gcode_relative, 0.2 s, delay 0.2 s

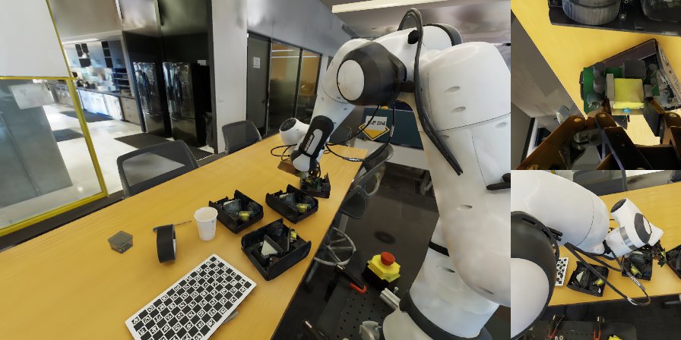R 510 -398 159, -8 -58 -81, 99 -10 -2, 35. Camera 117 462 603, 59 -68 -42, -74 -67 4

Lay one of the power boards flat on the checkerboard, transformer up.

G91 G1 X-2.3 Y21.5 Z0.2 A2.4 B-0.1 C2.8 S0.0
